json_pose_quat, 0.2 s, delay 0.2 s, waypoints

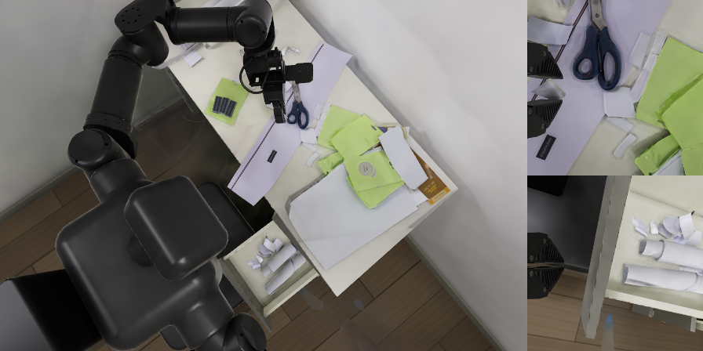R -69 -325 -192, 25 24 -94, 25 -95 -17, 4. L 453 166 81, 5 -24 -97, -63 -76 16, 25. Camera 175 -107 997, 12 16 -98, 80 -60 0
{"right": {"position": [-0.069, -0.325, -0.192], "rotation": [0.105, -0.978, -0.115, -0.141], "gripper": 0.004}, "left": {"position": [0.453, 0.166, 0.081], "rotation": [0.107, 0.936, -0.329, 0.065], "gripper": 0.025}}

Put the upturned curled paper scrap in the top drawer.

{"right": {"position": [-0.069, -0.324, -0.191], "rotation": [0.105, -0.978, -0.115, -0.140], "gripper": 0.003}, "left": {"position": [0.385, 0.058, 0.081], "rotation": [0.133, 0.921, -0.360, 0.072], "gripper": 0.008}}
